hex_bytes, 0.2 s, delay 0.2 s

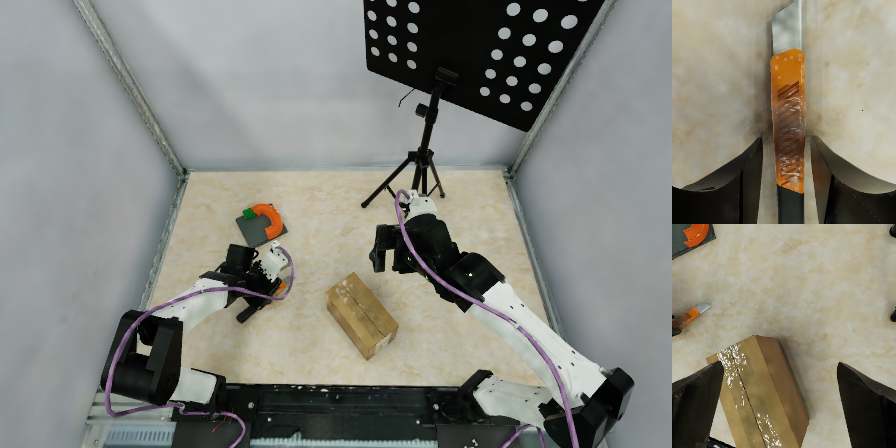R 106 725 394, -32 61 73, 95 23 22, 89. L -223 960 392, 36 86 36, 70 1 -71, 35. Camera 986, -2 84 54, 100 3 0

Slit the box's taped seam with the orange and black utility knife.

80080080080080080000080C8047FC80B809805FFF
